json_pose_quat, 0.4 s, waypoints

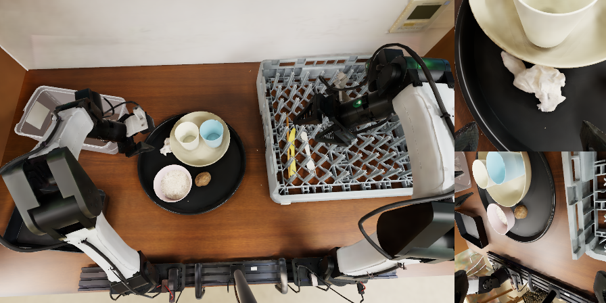R 327 -179 266, 5 65 -75, -19 -73 -65, 91. L 402 268 89, 17 -56 -81, -96 -28 -1, 73. Camera 69 27 794, 37 -1 -93, -4 -100 0
{"right": {"position": [0.327, -0.179, 0.266], "rotation": [0.351, -0.931, 0.100, 0.009], "gripper": 0.091}, "left": {"position": [0.402, 0.268, 0.089], "rotation": [0.182, 0.759, -0.573, 0.249], "gripper": 0.073}}

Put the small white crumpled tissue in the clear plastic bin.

{"right": {"gripper": 0.092}, "left": {"position": [0.396, 0.249, 0.076], "rotation": [0.212, 0.748, -0.574, 0.259]}}
